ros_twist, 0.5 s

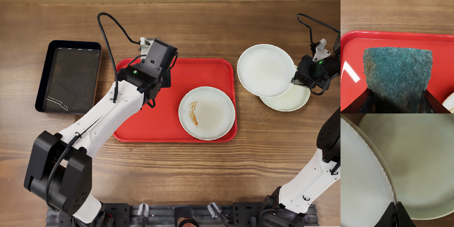R 394 -357 94, 15 29 -95, -37 -87 -32, 3. L 403 78 150, 58 1 -81, 4 -100 2, 41. Camera 24 26 907, 31 0 -95, -1 -100 -1

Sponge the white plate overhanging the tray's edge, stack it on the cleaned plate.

right_twist: {linear: {x: -0.024, y: -0.111, z: -0.033}, angular: {x: 0.01, y: 0.02, z: -0.03}}
right_gripper: {position: 0.000}
left_twist: {linear: {x: 0.000, y: 0.000, z: 0.000}, angular: {x: 0.00, y: 0.00, z: 0.00}}
left_gripper: {position: 0.000}
